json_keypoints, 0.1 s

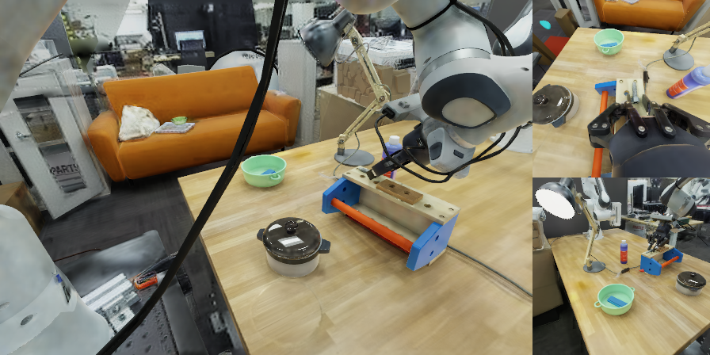R 683 15 136, -3 68 -73, 100 3 0, 31. Camera 160 -330 457, 45 75 -49, 84 -54 -5
{"arm": {"points": [686.0, -67.0, 223.5, 657.3, 14.0, 135.9, 708.4, 15.7, 135.7]}}

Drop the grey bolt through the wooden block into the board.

{"arm": {"points": [684.4, -66.2, 225.2, 656.0, 14.6, 137.3, 707.3, 16.4, 137.4]}}
